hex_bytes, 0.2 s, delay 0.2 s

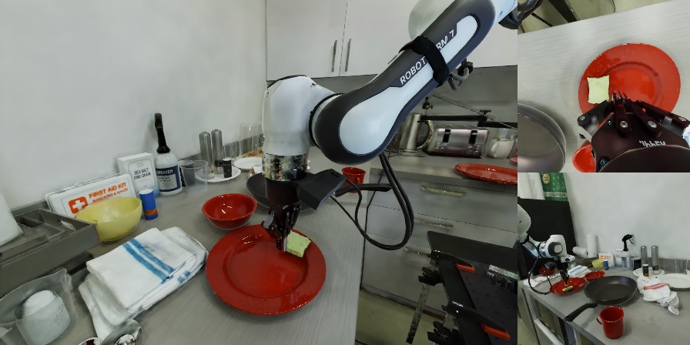R 48 308 382, -1 100 -3, -63 -3 -78, 0. Camera 356, 0 34 94, 100 1 0

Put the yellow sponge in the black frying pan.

82978E77092383282387F
